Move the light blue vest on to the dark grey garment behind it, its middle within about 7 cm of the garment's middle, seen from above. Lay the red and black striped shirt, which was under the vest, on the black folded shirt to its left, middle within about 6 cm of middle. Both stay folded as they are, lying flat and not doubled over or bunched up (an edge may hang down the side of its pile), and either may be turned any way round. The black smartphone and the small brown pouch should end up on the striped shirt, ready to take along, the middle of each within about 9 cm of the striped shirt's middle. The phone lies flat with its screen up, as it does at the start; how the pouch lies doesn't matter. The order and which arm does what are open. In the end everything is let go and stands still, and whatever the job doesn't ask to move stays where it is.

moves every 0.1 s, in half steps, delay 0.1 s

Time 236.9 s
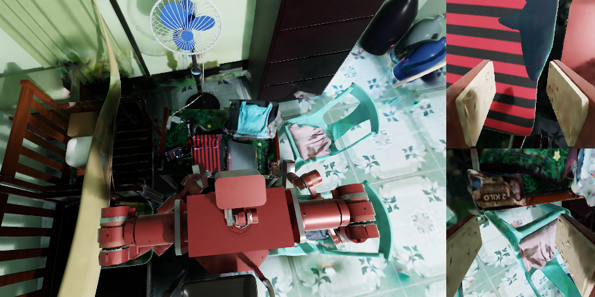C569 R583814337500588548501452588051e624771247 L473840338528589535521530407034e412773253

L498478496
L498488498
hold
hold
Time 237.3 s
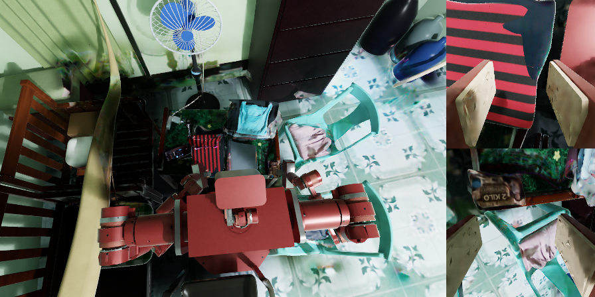C569 R583814337500588548501452588051e624771247 L473837337529589535521530407034e412773253

hold
L469506530503498506500e495500516
L392518600512496523500e476498552
L303516673523492542500e455490589
L255494703526488548500e445482604
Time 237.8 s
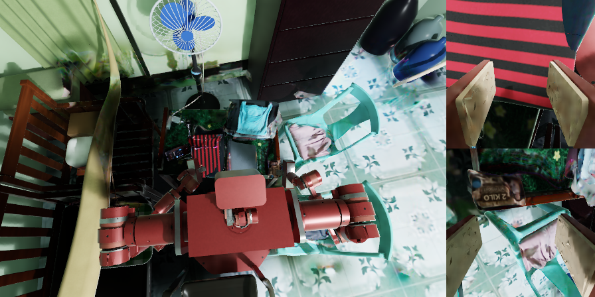C569 R583814337500588548501452588051e624771247 L451840356512590543518540410034e408772261

L266470682523488542500e450476596
L342466618516492527500e465480563
L438482547507496511500e486490525
L489496509
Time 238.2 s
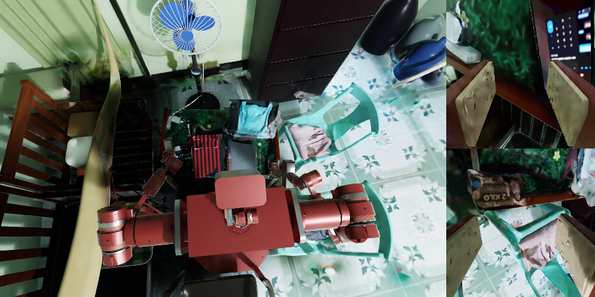C569 R583814337500588548501452588051e624771247 L417835382490584553513554417034e400769275

hold
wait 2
L506508502e500498506
L519526512500504498500e503494518
L528546524500506496500e506490531
